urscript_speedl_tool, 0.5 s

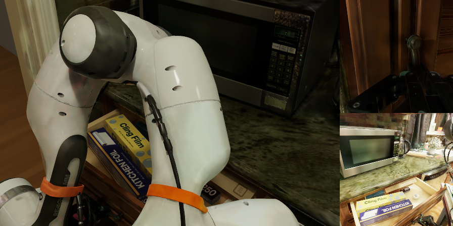R -166 800 707, 63 43 65, -30 91 -31, 12. Camera 671, 0 57 82, 100 0 0

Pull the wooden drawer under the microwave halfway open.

speedl(in_tool([0.000, -0.001, -0.042, 0.00, 0.00, -0.01]), a=5)
rq_move(25)
